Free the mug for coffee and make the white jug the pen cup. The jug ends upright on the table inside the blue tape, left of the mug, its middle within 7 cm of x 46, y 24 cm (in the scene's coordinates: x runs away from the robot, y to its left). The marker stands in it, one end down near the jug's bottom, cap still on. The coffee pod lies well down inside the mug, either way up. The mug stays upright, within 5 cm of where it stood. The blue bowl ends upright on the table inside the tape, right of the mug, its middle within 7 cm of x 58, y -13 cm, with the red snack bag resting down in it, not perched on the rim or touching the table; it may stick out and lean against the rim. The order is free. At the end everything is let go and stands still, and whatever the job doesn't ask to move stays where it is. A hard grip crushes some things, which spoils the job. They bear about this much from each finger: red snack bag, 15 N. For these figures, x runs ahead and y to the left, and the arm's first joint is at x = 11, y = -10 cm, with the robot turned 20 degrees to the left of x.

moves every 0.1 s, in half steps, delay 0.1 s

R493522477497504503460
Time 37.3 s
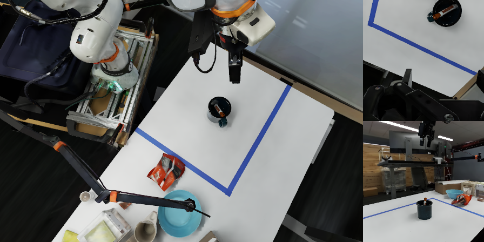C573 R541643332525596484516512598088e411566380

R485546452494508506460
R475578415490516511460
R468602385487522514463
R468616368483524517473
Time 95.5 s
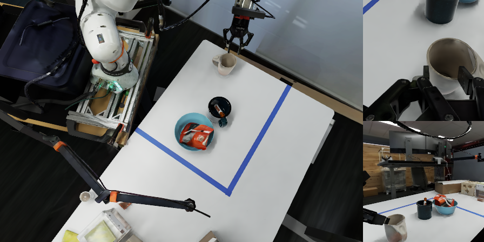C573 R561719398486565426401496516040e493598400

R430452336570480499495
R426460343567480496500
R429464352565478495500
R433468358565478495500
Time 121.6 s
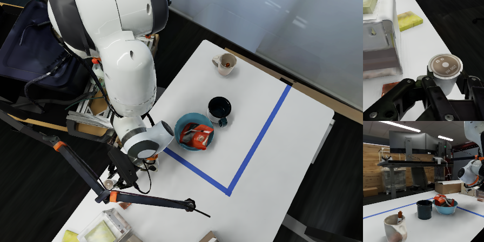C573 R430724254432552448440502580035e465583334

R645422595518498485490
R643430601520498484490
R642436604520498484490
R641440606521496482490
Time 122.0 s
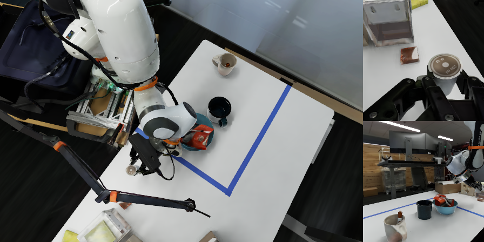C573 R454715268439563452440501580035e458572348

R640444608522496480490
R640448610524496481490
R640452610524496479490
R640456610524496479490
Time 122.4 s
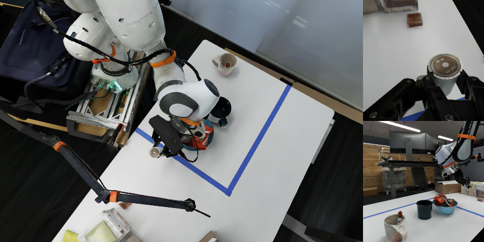C573 R477708284448575458438501579035e451567358

R642460609524496479490
R645464608524496479490
R651468608524496479490
R654478606525496477490
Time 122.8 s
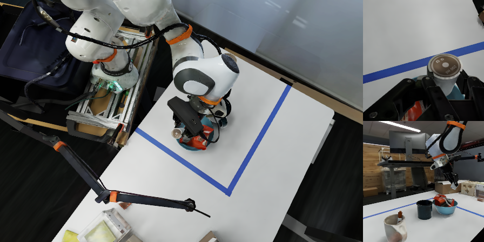C573 R499702302460585466437501578035e448565365

R655488609525496477490
R655512609528496474490
R657534608530496470490
R650572603530494468490
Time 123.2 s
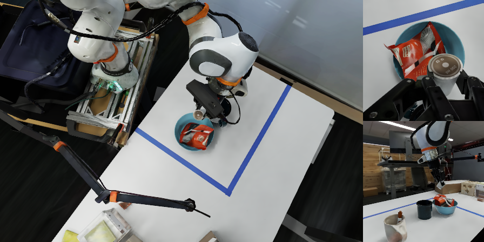C573 R520700320473593476436501577035e449565368

R642604598532494469490
R600590565524496481490
R563566531516498491490
R540536506508498496490
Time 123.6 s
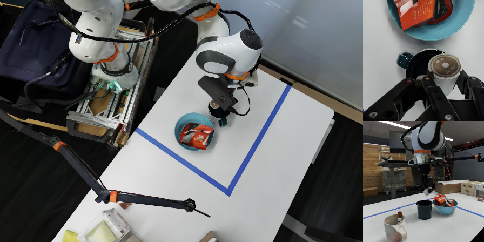C573 R536710334488599488435501576035e457567367

R532516499
R527508497
R524508498
R520510498
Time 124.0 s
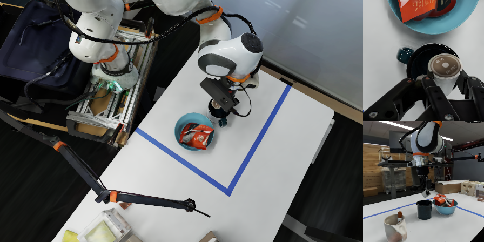C573 R538712335489599490435501576035e461569366

R513512498
R506510500
R502506501
hold
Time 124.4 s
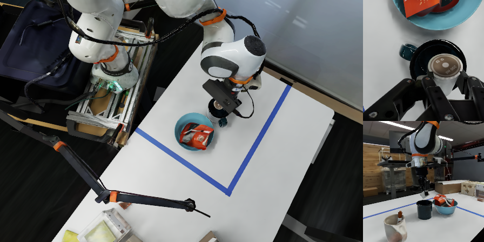C573 R540713335490599491434500575035e463570365

R498496499
R498494499
R497494501
R496496501
R496496501
R496496501
R496496501
R496496501
R496496501
R496498501
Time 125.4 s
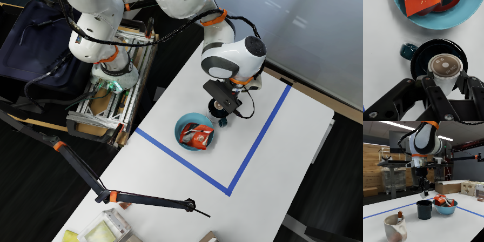C573 R541713334490599491434500575035e463570365

R496498501
R493500502
R493500502
R496500501
hold
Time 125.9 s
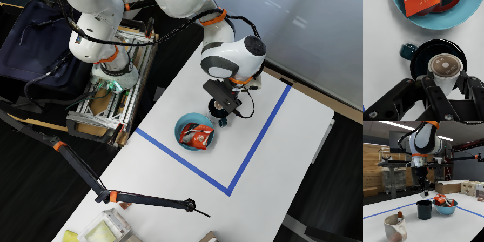C573 R540713335490599491434500575035e463570365

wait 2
R500536500
R499574502
R502598501
R505614498
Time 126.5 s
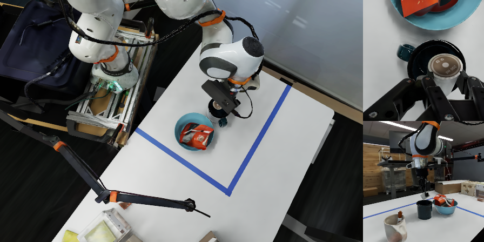C573 R539716335490599491434500575035e464570365

R508604494
R512590491
R515560493
R518536491
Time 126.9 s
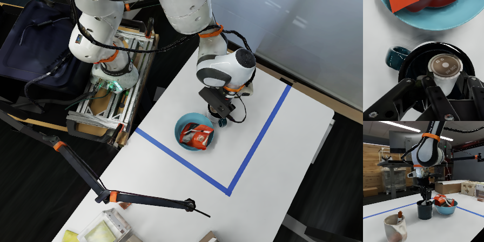C573 R538729336490599493433499575035e472575362

R518522491496502501514
R518514491496502501514
R518512491496502501514
R515512493496502501509
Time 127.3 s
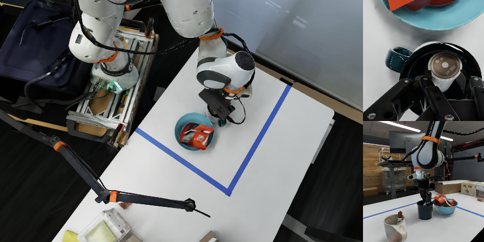C573 R539731336489599492433499575044e475576361

R512514496
R508512496
R507508498
R504502499
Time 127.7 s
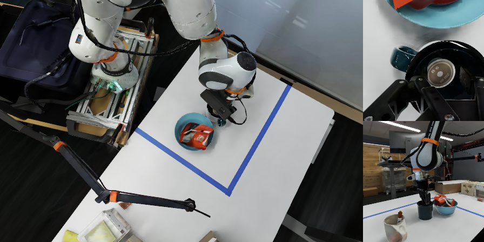C573 R540733335489599491434499575049e476578361

hold
R501496498
R501496498
R498496499
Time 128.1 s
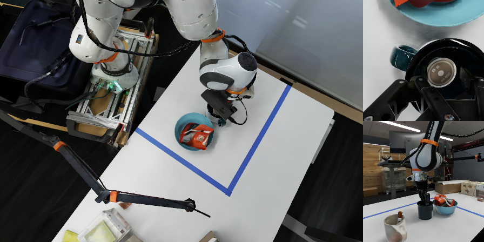C573 R541733335489599491434500575049e477578361

R498496499
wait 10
R497500503
R495500502
R495500502
R495500502
R497500503
hold
hold
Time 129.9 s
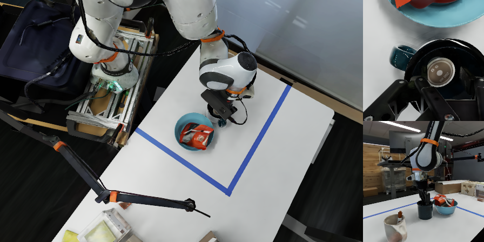C573 R540732335489599491434500575049e477578361

hold
R500464500
R500426500
R492380504500500500539
R485346507502500501539
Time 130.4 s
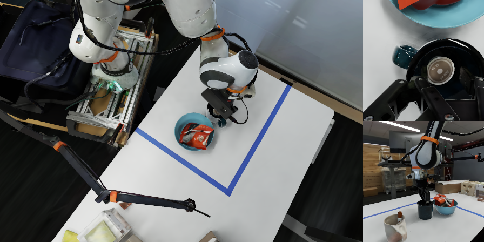C573 R541728334489599490434501575050e473576362

R474328514503500499537
R464324517504500499528
R467376516504500499519
R475428517504498499511
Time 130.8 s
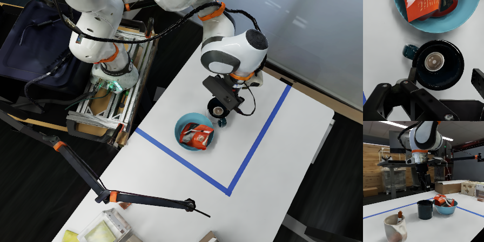C573 R539705334489599489434502576082e457567367

R483476513
R490504511506500502500
R497510509507500505500
R502508507506500502500
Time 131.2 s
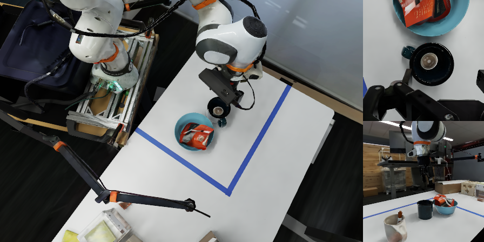C573 R536698335490599489434502575088e449565370

R505506504
R506504500
R507502498
R508500496
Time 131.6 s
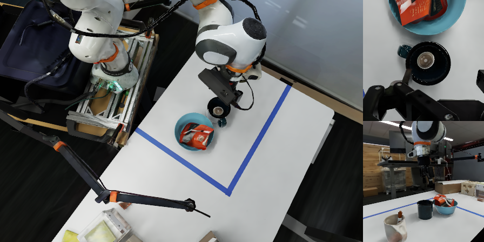C573 R536699336490599491434500575088e449565370

R508500496
R507498498
R504498499
hold
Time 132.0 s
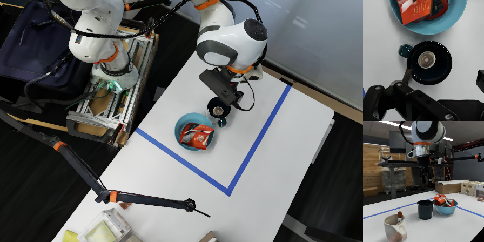C573 R537699336490599491434500575088e450565369

hold
hold
hold
hold
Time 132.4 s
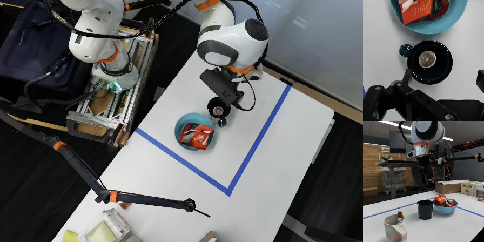C573 R537699336490599491434500575088e450565369

hold
hold
hold
hold
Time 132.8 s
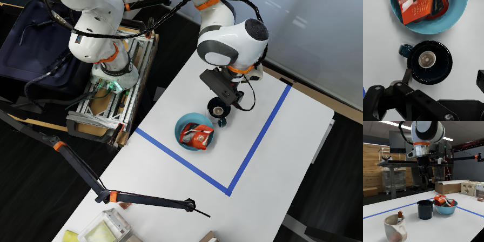C573 R537699336489599491434500575088e450565369

hold
hold
hold
hold
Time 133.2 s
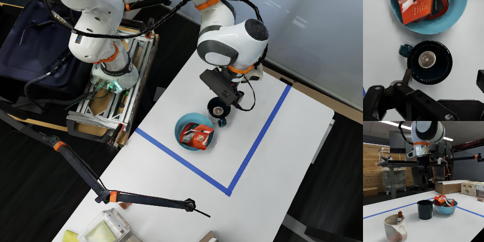C573 R537699336489599491434500575088e450565369

hold
hold
hold
hold
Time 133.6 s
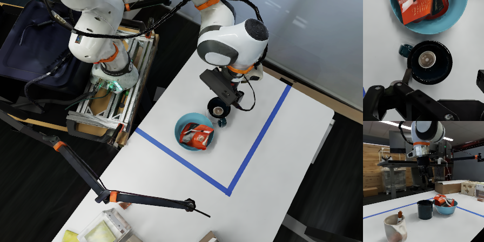C573 R537699336489599491434500575088e450565369

done
